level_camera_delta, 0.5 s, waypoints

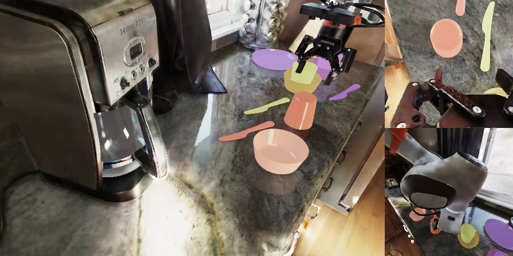R 339 324 660, -26 95 -19, -54 2 84, 88. Camera 424, 1 60 80, 100 -1 0

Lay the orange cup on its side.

R503504455471499549500
